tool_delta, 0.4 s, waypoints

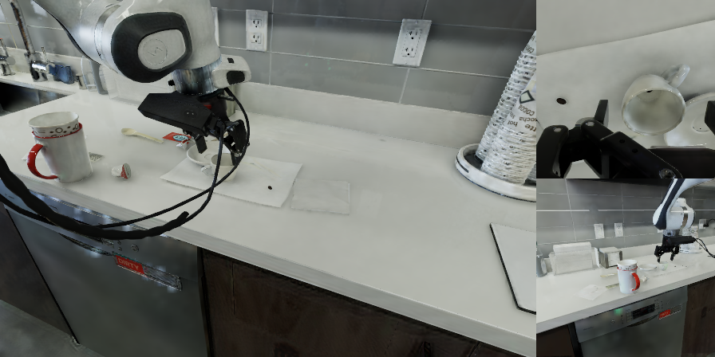R -93 318 584, 11 97 20, -85 -1 52, 88. Camera 381, 2 53 85, 100 -3 0

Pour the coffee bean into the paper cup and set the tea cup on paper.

R493500525501498500500
